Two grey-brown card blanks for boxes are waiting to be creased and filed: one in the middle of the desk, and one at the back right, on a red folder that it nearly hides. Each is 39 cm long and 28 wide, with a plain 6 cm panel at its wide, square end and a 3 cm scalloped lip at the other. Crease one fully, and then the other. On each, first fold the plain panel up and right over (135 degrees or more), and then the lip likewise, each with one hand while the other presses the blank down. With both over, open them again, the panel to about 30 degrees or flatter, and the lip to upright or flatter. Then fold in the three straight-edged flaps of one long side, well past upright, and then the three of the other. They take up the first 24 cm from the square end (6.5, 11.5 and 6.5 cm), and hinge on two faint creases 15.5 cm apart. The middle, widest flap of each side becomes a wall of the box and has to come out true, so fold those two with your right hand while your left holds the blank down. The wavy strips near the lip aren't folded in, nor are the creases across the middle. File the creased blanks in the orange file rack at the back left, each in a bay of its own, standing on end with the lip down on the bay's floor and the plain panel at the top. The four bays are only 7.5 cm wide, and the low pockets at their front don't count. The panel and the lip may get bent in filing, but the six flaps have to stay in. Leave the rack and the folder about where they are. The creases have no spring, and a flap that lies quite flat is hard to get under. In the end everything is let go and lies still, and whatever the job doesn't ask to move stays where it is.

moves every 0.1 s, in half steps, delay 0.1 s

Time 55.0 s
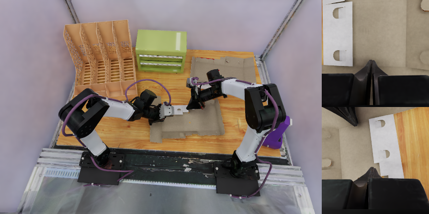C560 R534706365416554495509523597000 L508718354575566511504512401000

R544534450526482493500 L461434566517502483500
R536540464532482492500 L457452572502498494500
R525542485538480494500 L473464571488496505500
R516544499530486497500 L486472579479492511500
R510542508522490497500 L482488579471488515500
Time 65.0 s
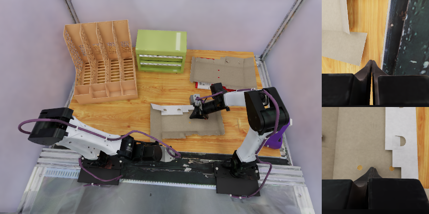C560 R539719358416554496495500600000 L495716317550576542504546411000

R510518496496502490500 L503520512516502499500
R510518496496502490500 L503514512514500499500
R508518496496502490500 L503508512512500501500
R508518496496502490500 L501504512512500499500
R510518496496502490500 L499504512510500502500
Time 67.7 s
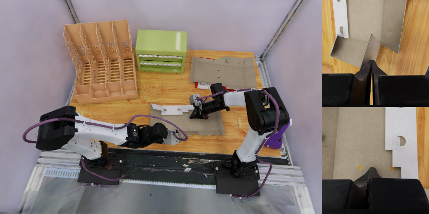C560 R539719358416554496495500600000 L501710337548571551507555417000

R508518496496502490500 L518486493494512498500
R510518496496502490500 L516488493494508498500
R510518496496502490500 L519492519494506496500
R508518496496502490500 L520496545494504496500
R510518496496502490500 L523502561496504496500
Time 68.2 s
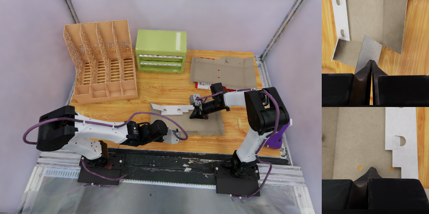C560 R539719358416554496495500600000 L501710338549573548503554416000

R508518496496502490500 L527506561498504494500
R508518496496502490500 L536498542500508492500
R510518496496502490500 L542492532499508488500
R510518496496502490500 L539484522501508486500
R508518496496502490500 L533482514501506486500
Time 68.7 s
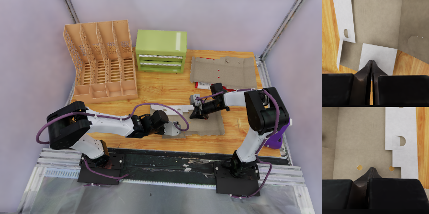C560 R539719358416554496495500600000 L501714347546575547502552415000

R516488497496502490500 L526482509501504488500
R524460501496502490500 L522484507500502490500
R528434507498502490500 L520484505500502490500
R524436507500502494500 L520456505500502492500
R510440508 L518426505500502492500
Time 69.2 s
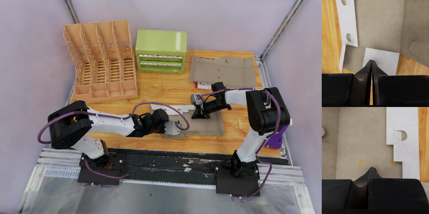C560 R542717358418558495496503600000 L503713348548574547502553415000

R502456504 L512422505500500494500
R498466504 L502452510486502491500
R496468510 L495498514470504491500
R494438506516502499500 L491530514460506494500
R494410502526502497500 L500536506458508492500
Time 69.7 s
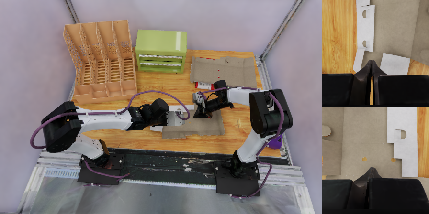C560 R543714357419559494496504600000 L506703353554571545508549413000

R494392494532504494500 L514530495459512490500
R488418461530504493500 L518524495461514486500
R482458427522506491500 L518522497463512486500
R483492401515506489500 L514522497463512484500
R477504407519508489500 L516522495463512484500
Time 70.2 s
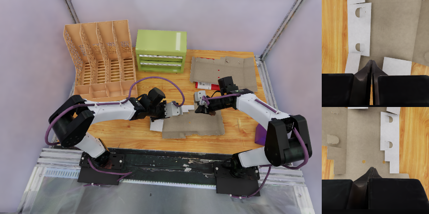C560 R542697352421561508496481598000 L507709357559576528508529405000

R472502423526512491500 L516520495463512482500
R467506430528514493500 L518518495463512482500
R478508459518516495500 L516510491473510485500
R474508467520518495500 L515510487475510487500
R466508470522520495500 L513512485479510487500
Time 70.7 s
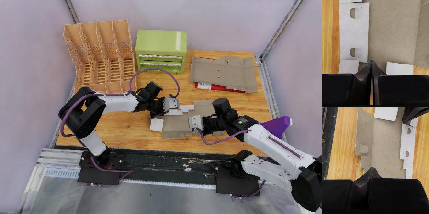C560 R536697333424563517493465593000 L508714359565575513508510401000

R453514448526518493500 L511518489477508487500
R466506468520518499500 L508514492481506489500
R476518491524526501500 L510512492488506491500
R480540507528532501500 L514506491494506490500
R473558489530524499500 L512508493496506492500
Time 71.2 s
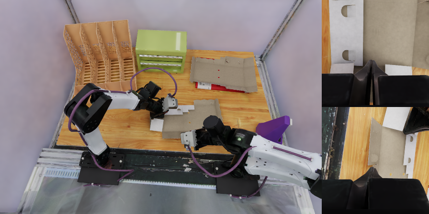C560 R530700323428564526490454588000 L508717358568573505507501400000

R476540495524520503500 L508508492496504494500
R483522519527524511500 L504518490494504496500
R483510531529524517500 L501522488494504496500
R483514523529518515500 L499530486494504498500
R483514515525514513500 L497530484494504498500
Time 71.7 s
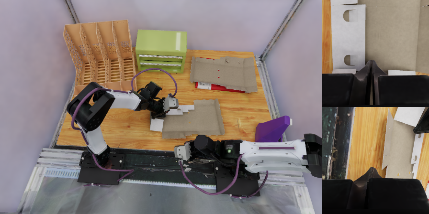C560 R529712320434565538489442581000 L510719359569572505506502400000

R483508515521514513500 L495526482494504498500
R485500515519512517500 L493522480492504498500
R483492513517510519500 L491522476492504500500
R485494511515510517500 L489522475490502502500
R486498509513508513500 L487522475490502502500
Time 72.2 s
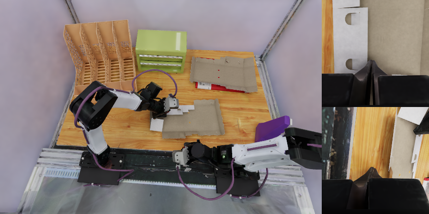C560 R529717321437562546490435575000 L511720361571570506505503400000

R488500507513508513500 L487522475490502502500
R490496506511508513500 L487522475490502502500
R490490504509506514500 L485522475488502505500
R490484504505506514500 L485522475488502507500
R492486504505506514500 L485520475488502507500
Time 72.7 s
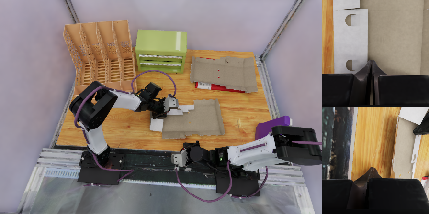C560 R528719321437560549491431572000 L511720361572569506505504400000

R494488504503504512500 L485520477488502507500
R494488502502504510500 L485520477488500509500
R496492502502504508500 L487518481490500508500
R496492500502504508500 L485518483492500508500
R498496500500502506500 L485518485492500508500
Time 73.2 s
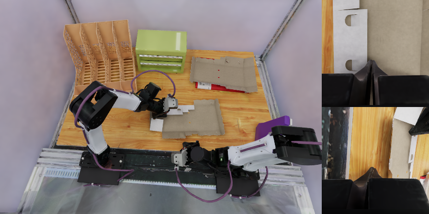C560 R527718321436557551494430571000 L511720360573568506505503400000

L485518485492500508500
L485518485492500508500
L485518485492498508500
L485516485492498508500
L485516485492498508500
L485516485492500508500
L485518485492500508500
L485518485492500508500
R496508500 L485518485492498508500
R492512502500502498500 L485516485492498508500
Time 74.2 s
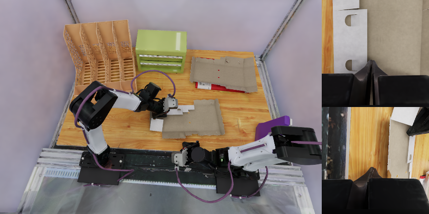C560 R527717321435555552496429571000 L511720360573568506505503400000

R491508520 L485518485492498508500
R490496541 L485516485492500508500
R485486557500500508500 L485518485492500508500
R479486557500494508500 L485516485492500508500
R468474550487486511500 L485516485492498508500
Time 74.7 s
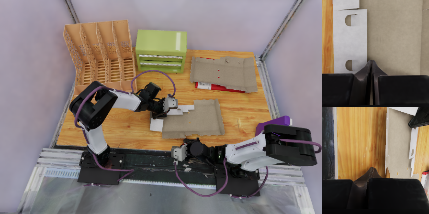C560 R529720328439558555499430572000 L511720360573568506504503400000

R462456548471482517500 L485516485492498508500
R458452548459478524500 L485518485492498508500
R458460544453474526500 L485516485492500508500
R466490532449470523500 L485516487492500508500
R473510521443466521500 L485516487492498508500
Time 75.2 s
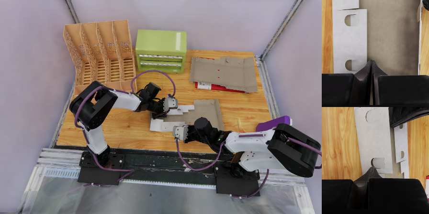C560 R528714342433558546509444583000 L511720360573568505504503400000

R476516509443466523500 L485516487492498508500
R476510503443468527500 L485516487492498508500
R473500489461472522500 L485516487492498508500
R473492481477476517500 L485516487492498508500
R479490475489480511500 L494488494492498508500
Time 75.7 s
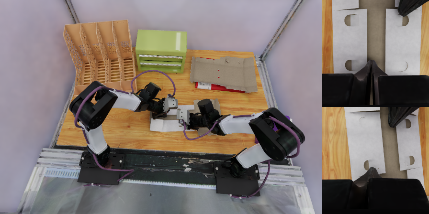C560 R527718348424561523507473596000 L511720360573568505504503400000

R483490481492484508500 L502460502492498508500
R485490487494486506500 L509434512492498508500
R487490489496488504500 L513436515
R506466496498490504500 L519438525508498496500
R524442501500494504500 L530436539517498487500
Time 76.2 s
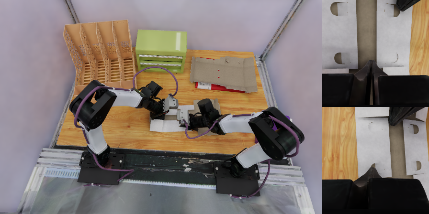C560 R525718345421559515502478598000 L508720356566575496504491401000

R536430504 L536436544521498485500
R551440522494496502500 L538436546523498483500
R560466531482494501500 L538436546523498483500
R555494529476494497500 L538438548523498483500
R557520521470492497500 L536432544523486479500
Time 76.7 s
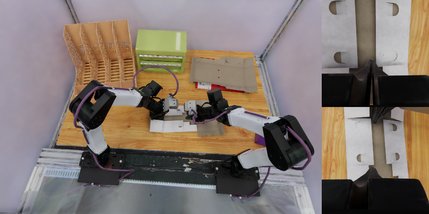C560 R533706353419557516504478598000 L508719356565576496504490401000

R555532513466486500500 L526438535517474477500
R547528512470488501500 L515460519509472480500
R534534506472490503500 L504474510503464480500
R515536487474488505500 L498484504497458480500
R503538480480490505500 L498480504497452478540
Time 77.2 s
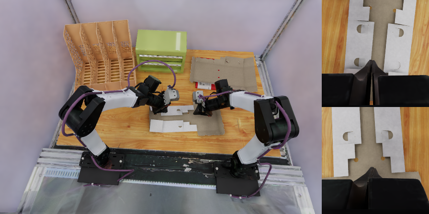C560 R543712360420560504501495600000 L512707361573567511517498401000

R501536482486494505500 L500468510499448476540
R501534486494498504500 L503462514501446472540
R502540490 L499462516501444472535
R503538488 L489470513499444472530
R503530486 L481472513499442472517
